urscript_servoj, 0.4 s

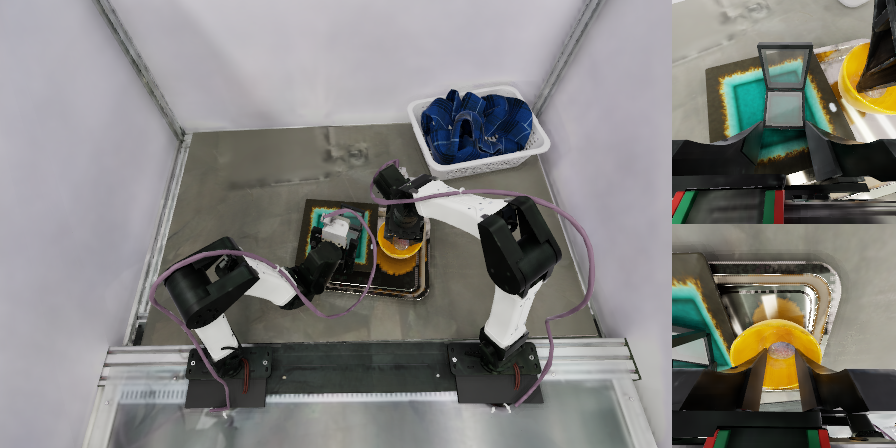R joints 34 105 71 -45 12 41, 299 -123 45, 27 -6 -96, -16 -99 2, 43. L joints -54 98 28 42 -30 -14, 288 41 37, 85 -33 -41, -37 -93 -1, 67. Camera -167 7 938, 50 4 -86, -1 -100 -5
servoj([0.5955, 1.8305, 1.2397, -0.7796, 0.2162, 0.7186]) # right
rq_move(130) # right
servoj([-0.9484, 1.7191, 0.4940, 0.7358, -0.5209, -0.2439]) # left
rq_move(58) # left

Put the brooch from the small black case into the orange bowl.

servoj([0.6042, 1.8600, 1.2346, -0.7513, 0.2094, 0.7291]) # right
rq_move(161) # right
rq_move(89) # left
